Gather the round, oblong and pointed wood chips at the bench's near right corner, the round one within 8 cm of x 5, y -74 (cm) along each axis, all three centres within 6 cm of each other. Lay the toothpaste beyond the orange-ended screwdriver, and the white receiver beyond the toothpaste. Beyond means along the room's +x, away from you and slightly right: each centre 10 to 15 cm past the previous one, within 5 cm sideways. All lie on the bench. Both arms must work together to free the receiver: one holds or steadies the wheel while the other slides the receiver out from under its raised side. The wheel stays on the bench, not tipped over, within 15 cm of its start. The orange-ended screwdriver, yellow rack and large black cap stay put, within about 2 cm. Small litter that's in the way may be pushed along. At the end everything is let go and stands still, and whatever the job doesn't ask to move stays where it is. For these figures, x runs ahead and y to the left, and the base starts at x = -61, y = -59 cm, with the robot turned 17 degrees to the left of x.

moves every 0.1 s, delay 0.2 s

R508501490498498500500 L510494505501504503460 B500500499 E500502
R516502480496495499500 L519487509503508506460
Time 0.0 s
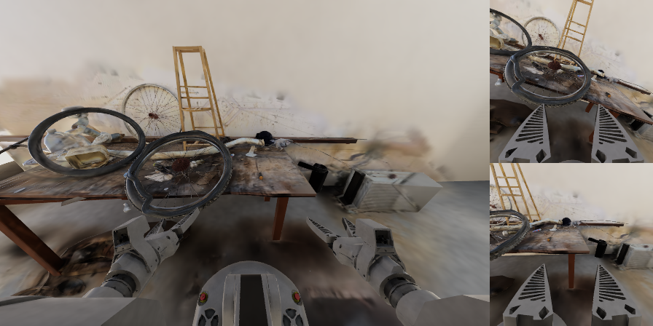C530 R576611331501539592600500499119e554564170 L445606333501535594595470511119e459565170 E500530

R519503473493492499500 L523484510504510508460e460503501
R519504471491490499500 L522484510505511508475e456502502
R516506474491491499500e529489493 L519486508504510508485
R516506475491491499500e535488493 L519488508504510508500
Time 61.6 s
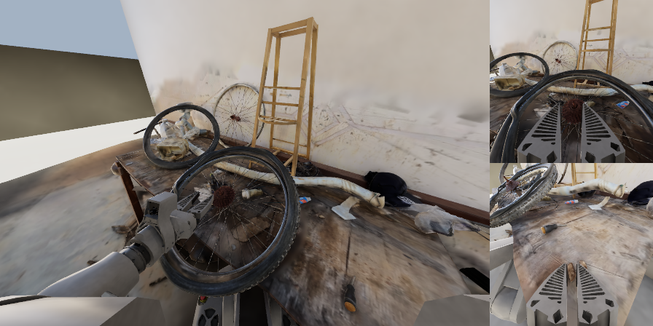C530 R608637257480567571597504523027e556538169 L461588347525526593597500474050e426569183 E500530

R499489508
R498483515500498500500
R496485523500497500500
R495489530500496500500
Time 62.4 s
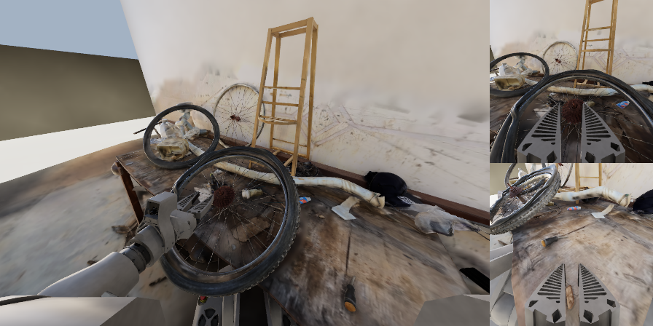C530 R606629270476567570596504528032e561536168 L461588347525526593597500474050e426569183 E500530

R494495538500495500500
R494495538500494500500
R493496538501494500500e525526509
R493496538501494500500e526529512
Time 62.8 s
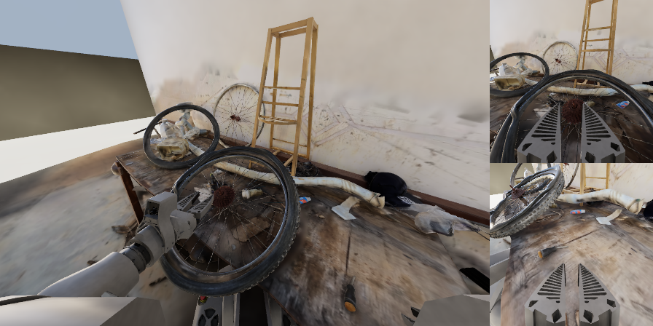C530 R603627284471567568594504535032e569542170 L461588347525526593597500474050e426569183 E500530

R493496539501494500500
R493496539501493500500
R494497539501493499500
R495498539500493499500
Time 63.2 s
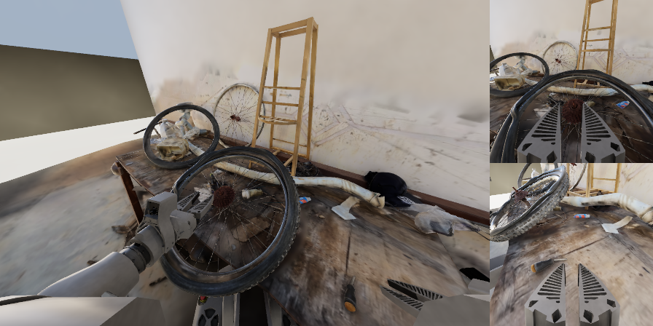C530 R599626300464567565590505544032e583551175 L461588347525526593597500474050e426569183 E500530

R495497539500493500500
R495497539501493500500
R496497539501493499500
R495498538501493499500
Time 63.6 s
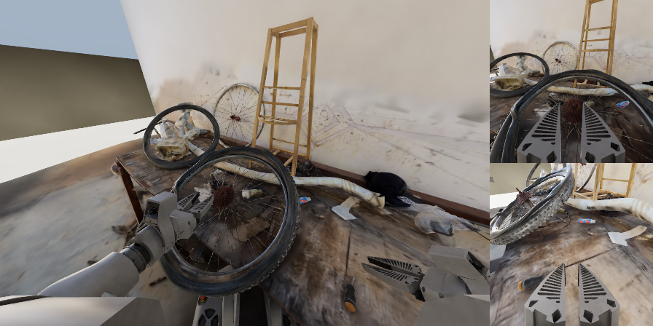C530 R597625313459567562585504552032e596558184 L461588347525526593597500474050e426569183 E500530

R494498539501493500500
R494498539500494500500
R495497539500493499500
R495497539501493499500
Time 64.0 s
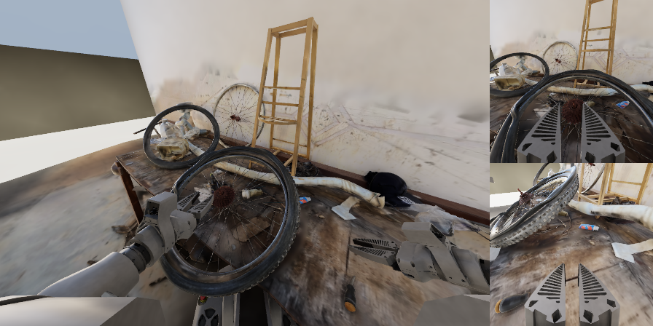C530 R594625327453567558580504560032e609563197 L461588347525526593597500474050e426569183 E500530

R495497539501493500500
R495497538501494500500
R495496540501494499500
R495496540501494499500
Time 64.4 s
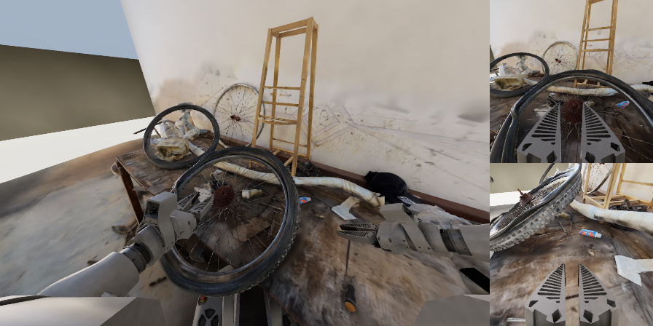C530 R591626341448567553574504567032e619566214 L461588347525526593597500474050e426569183 E500530

R496495540501494499500
R496494541502494499500
R496494542502494499500
R497493542502494500500
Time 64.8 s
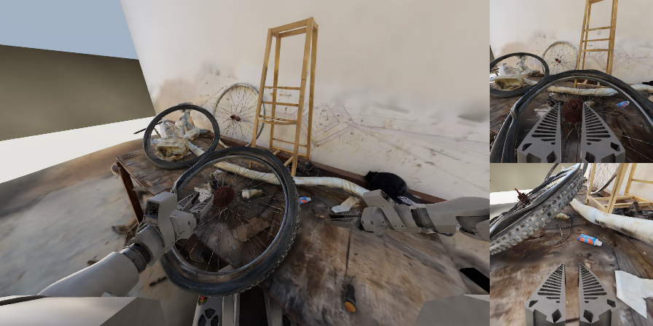C530 R588627355444567548568505573032e625566231 L461588347525526593597500474050e426569183 E500530

R498491544503495499500
R499490545503496499500
R499488543503496499500e498504543
R503484534504498498500e494511530
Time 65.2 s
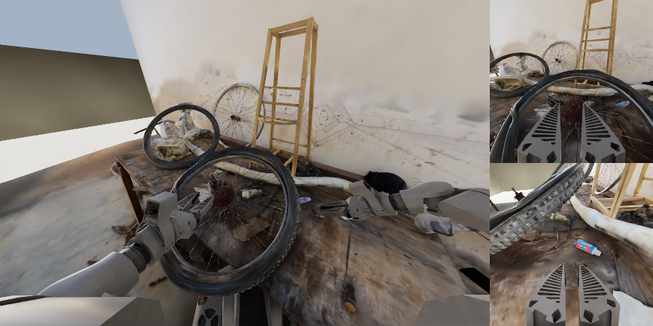C530 R585629368440567543562506578032e628563247 L461588347525526593597500474050e426569183 E500530

R500483531504499500500
R498496522
R499493524502499500500
R499493521e492509519
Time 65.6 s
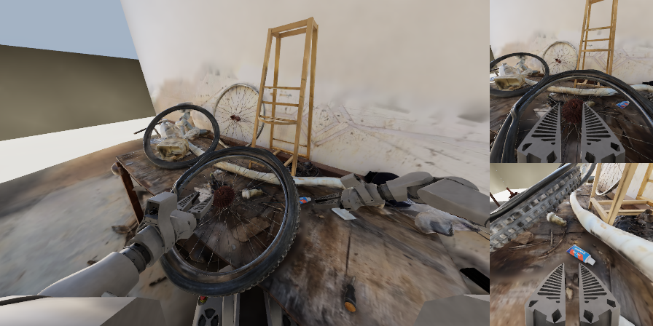C530 R584629379439568541559504581032e626566260 L461588347525526593597500474050e426569183 E500530

R499492518e493509516
R498496513501499501500
R499498509
R499495510
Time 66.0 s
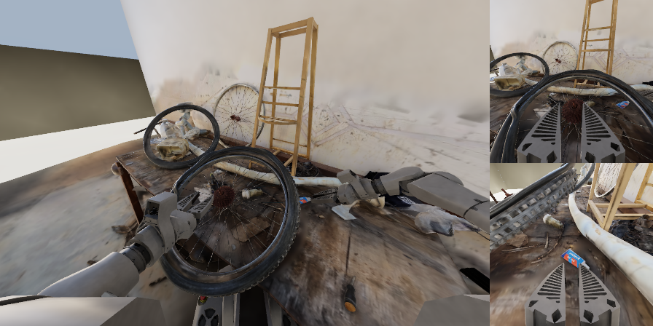C530 R584628384438567541558504581032e624568265 L461588347525526593597500474050e426569183 E500530

R499497508
R499499508
R499499508
R499497506
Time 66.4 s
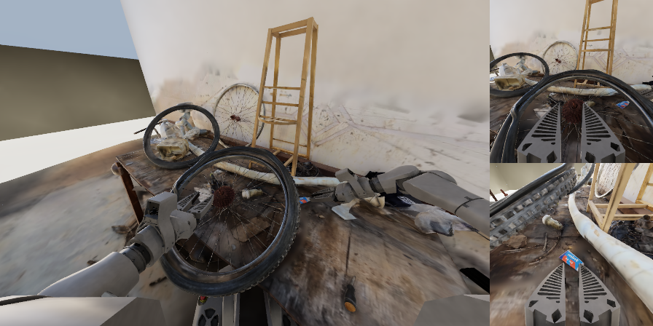C530 R583628387438567541557504582032e623569268 L461588347525526593597500474050e426569183 E500530

R500497504
R501499502
hold
hold
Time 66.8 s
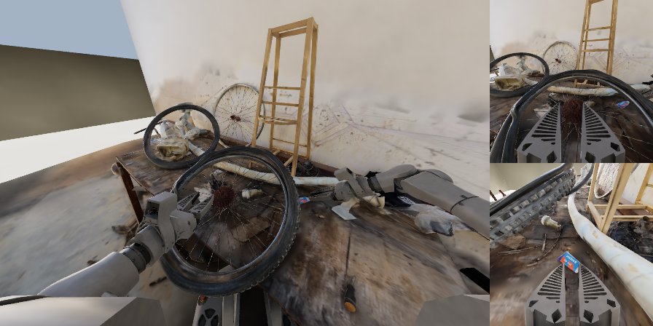C530 R583628388438567541557503582032e622570270 L461588347525526593597500474050e426569183 E500530

hold
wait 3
R491508507500499499540
R483514512501499499540
R487505512501500500540
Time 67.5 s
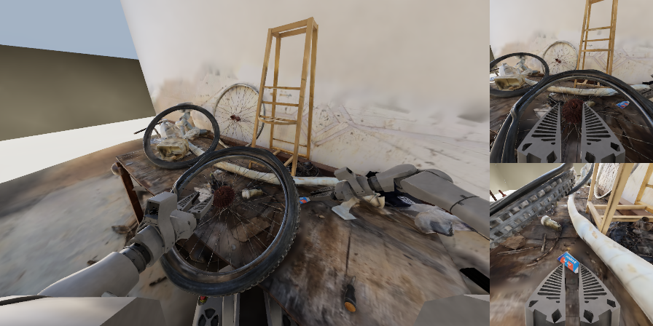C530 R582630389438568540557503582051e621570271 L461588347525526593597500474050e426569183 E500530

R490507510501500500540
R491510510501501500531
R489509509501501501514
R491507508
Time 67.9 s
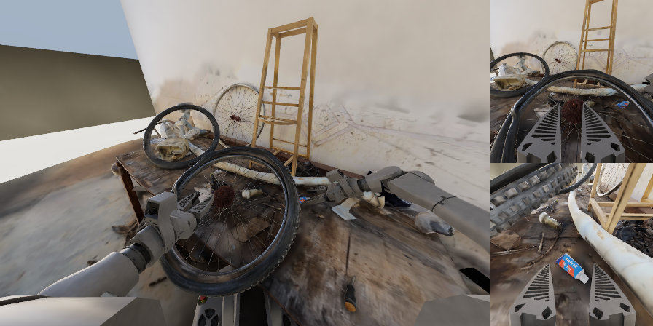C530 R577633392438567541557502582103e618573274 L461588347525526593597500474050e426569183 E500530

R495504506e499499505
R497503505e501498503
R500503505
R499503504
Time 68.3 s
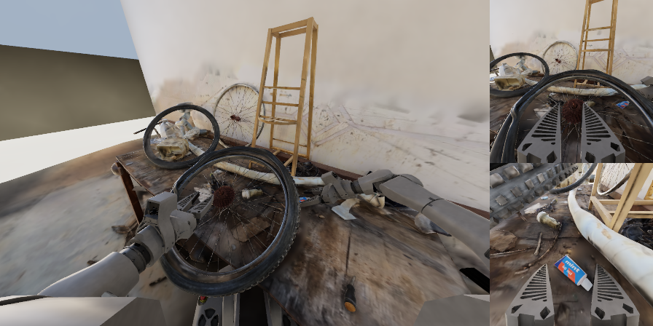C530 R574637394438567541557503582111e617575275 L461588347525526593597500474050e426569183 E500530

R498504503
R499503502
R500503502
R500504502
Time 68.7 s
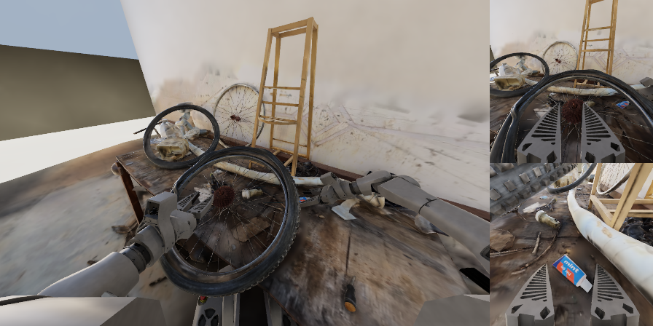C530 R573639395438567541557502582111e616575276 L461588347525526593597500474050e426569183 E500530

R500504502
R500502502
hold
hold
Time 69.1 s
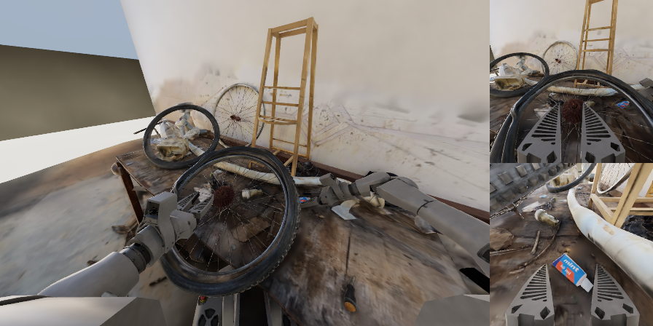C530 R573640395438567541557502582111e615576276 L461588347525526593597500474050e426569183 E500530

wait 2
R500500500500500499495
R500500500500500499495
R500501499500500500492
R500501499500500500492
R500501499500500500492
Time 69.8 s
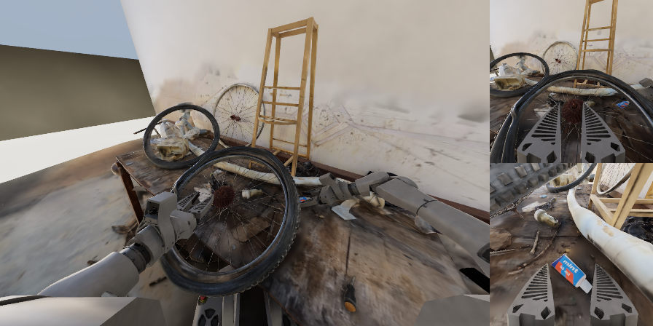C530 R573640396438567542557501582104e615576276 L461588347525526593597500474050e426569183 E500530

R500500500500500500492
R500500500500500500492
R500500500500500500492
R500500500500500500492
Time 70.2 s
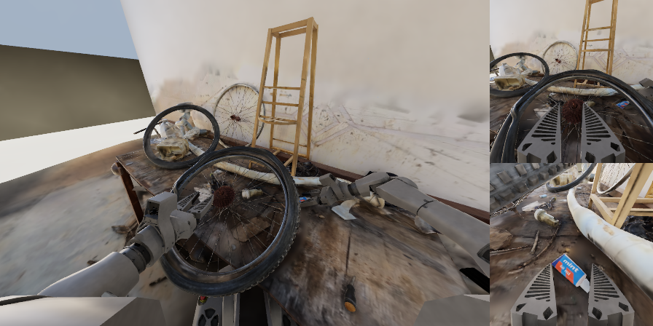C530 R573640395438567542557502582090e615576276 L461588347525526593597500474050e426569183 E500530

R500500500500500500492
R500500500500500500492
R500500500500500500492
R500500500500500500492
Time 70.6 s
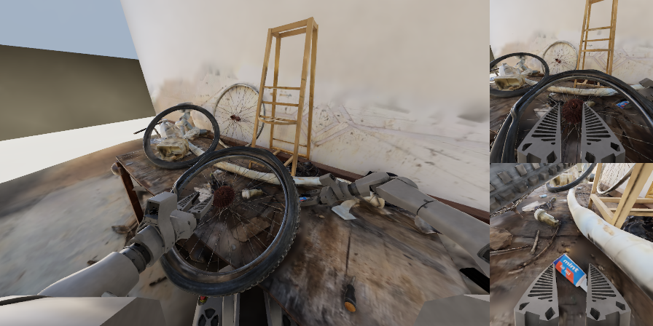C530 R573640395438567542557502582076e615576276 L461588347525526593597500474050e426569183 E500530

R500500500500500500492
R500500501500500500492
R500500500500500500492
R500500500500500500492
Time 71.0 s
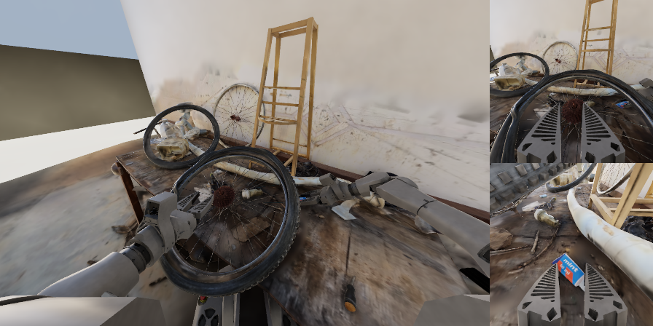C530 R573640395438567542557501582063e616576276 L461588347525526593597500474050e426569183 E500530

R500500500500500500492
R500500500500500500492
R500500500500500500492
R500500500500500500492
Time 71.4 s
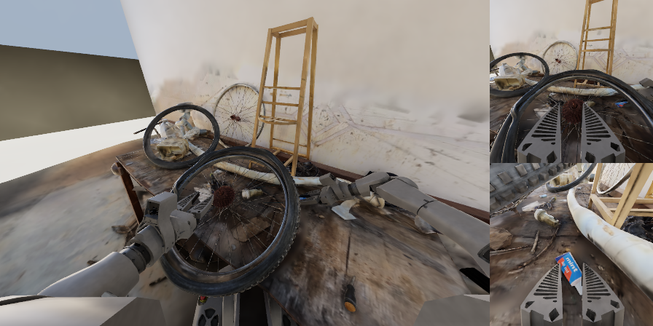C530 R573640395438567542557501582049e616576276 L461588347525526593597500474050e426569183 E500530

R500500500500500500492
R500500500500500500492
R500501500499500500492
R500501500499500500495
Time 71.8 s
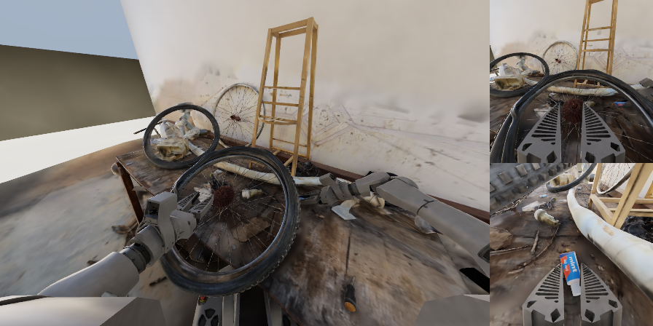C530 R574640395438567542557501582041e616576276 L461588347525526593597500474050e426569183 E500530

R500500500500500500495
R500500500500500500506
R500501500
hold
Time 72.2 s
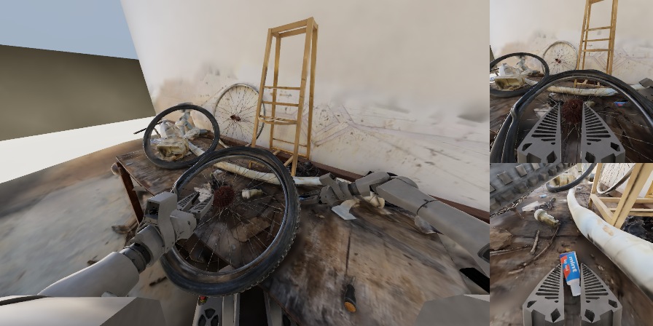C530 R574640395438567542557502582041e616575276 L461588347525526593597500474050e426569183 E500530

hold
R501493499
R502485499
R508479495
R513478490
R521479484
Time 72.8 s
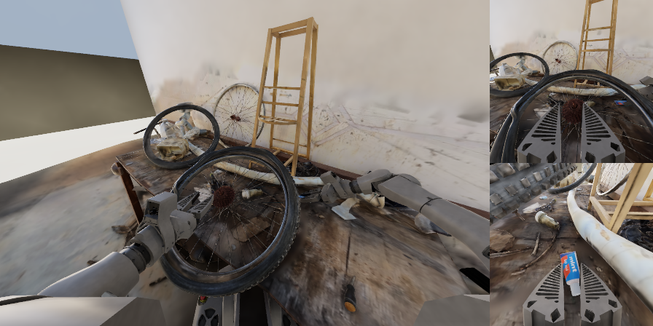C530 R575635395438566542557501582040e618573275 L461588347525526593597500474050e426569183 E500530

R525481480
R516492486
R504501493
R499501498
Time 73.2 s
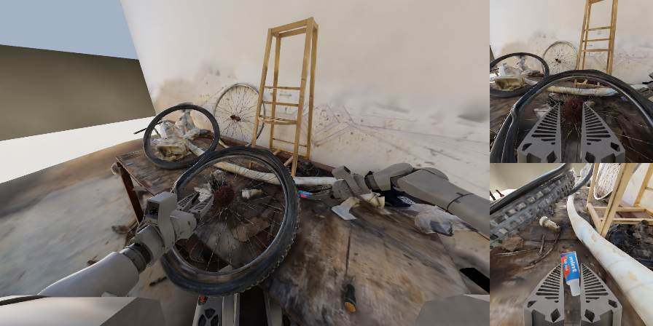C530 R582627390438567542557501582040e622569271 L461588347525526593597500474050e426569183 E500530

hold
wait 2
R504500485500501500500
R508500471499503500500
R506510472497502499500
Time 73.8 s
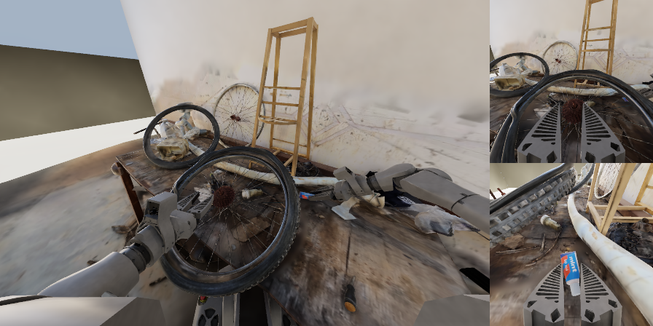C530 R583626389438566542558501582040e623568269 L461588347525526593597500475050e426569183 E500530

R506515468496502499500e503501471
R509506467498505500500e500504463
R508516456496506500500
R507521453495506500500
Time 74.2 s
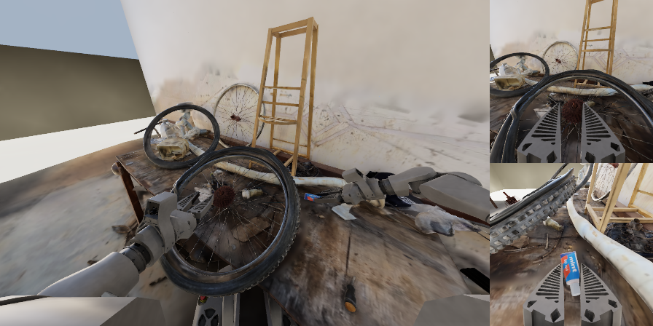C530 R587623381440566546561500579040e627565257 L461588347525526593597500474050e426569183 E500530

R508519454495507500500
R508516456495507500500
R508515457496507500500
R509512459496508500500
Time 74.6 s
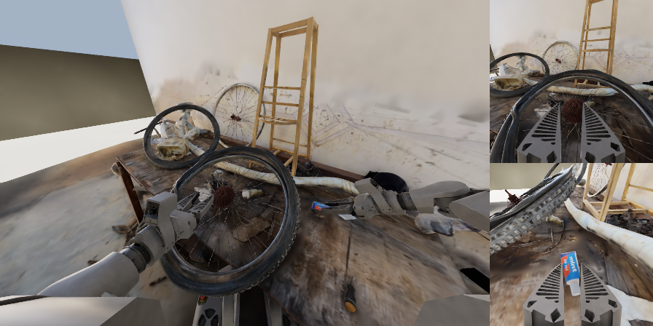C530 R591625366445567549568502573040e626566240 L461588347525526593597500474050e426569183 E500530

R510511459496509500500
R510510460497508500500
R510510460497508500500
R511509461497509500500
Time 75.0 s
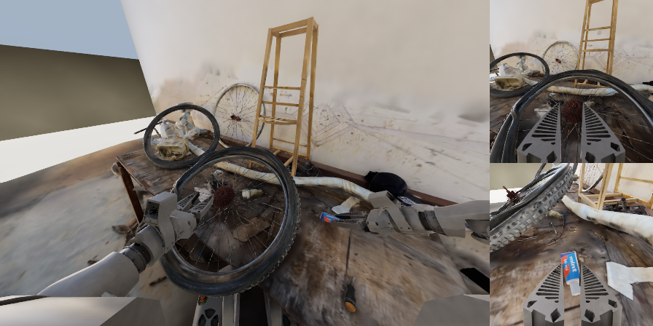C530 R595628351451569553576504565040e622568224 L461588347525526593597500474050e426569183 E500530

R511510462497508500500
R511510462498507500500
R512509463498508500500
R511508466498507499500
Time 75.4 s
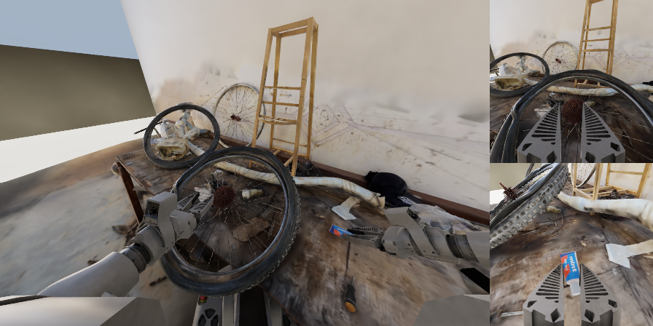C530 R600630336456570556582506557040e615567208 L461588347525526593597500474050e426569183 E500530

R509509471499505499500
R507507477499503500500
R506505482499503500500
R505504487
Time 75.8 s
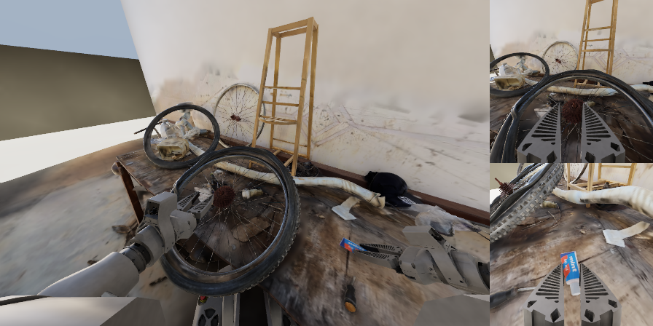C530 R603633324461572558586507550040e607565197 L461588347525526593597500474050e426569183 E500530

R504505491
R503506493500501499500
R503507493
R502506494500502500500
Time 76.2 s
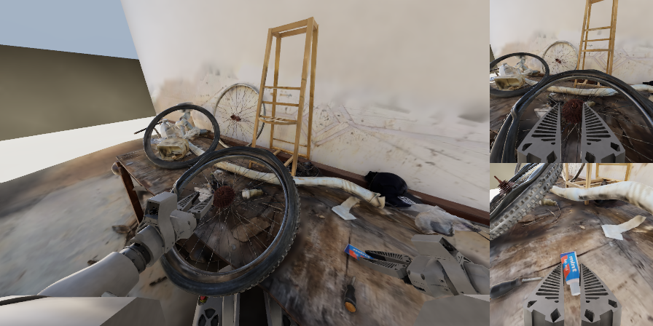C530 R605635319462572558588507548040e604564193 L461588347525526593597500474050e426569183 E500530

R502505495
R502505496
R502505496
R503505496
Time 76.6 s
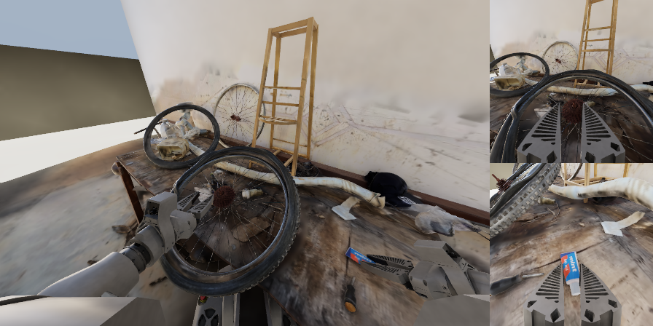C530 R605636317463572559588507546040e602563191 L461588347525526593597500474050e426569183 E500530

R502504496
R501502498
R500502499
R500502499
